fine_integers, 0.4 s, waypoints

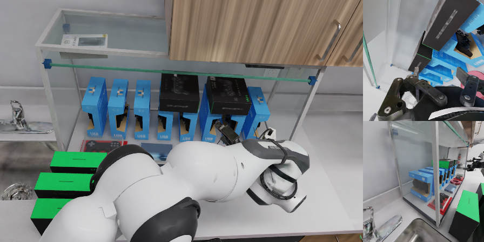R 516 -468 220, 89 46 -8, 13 -42 -90, 82. Camera -122 -204 923, 69 -14 -71, -10 -99 10
51638,-46782,22036,-16964,5675,-11494,8220

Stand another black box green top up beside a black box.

57201,-52046,23507,-13389,10412,-11250,8220
